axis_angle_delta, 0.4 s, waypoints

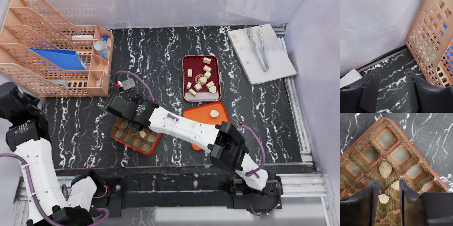R 271 147 99, 54 19 -82, 38 -92 4, 29. L 259 518 245, 47 78 -42, 88 -46 13, 40. Camera -10 23 894, 34 0 -94, -1 -100 -1

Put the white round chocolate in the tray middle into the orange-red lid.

right position: 10.7 -14.3 2.6; rotation: 0.10 0.20 -0.97 14.5; gripper: 2.9
left position: 0.0 0.0 0.0; gripper: 4.0
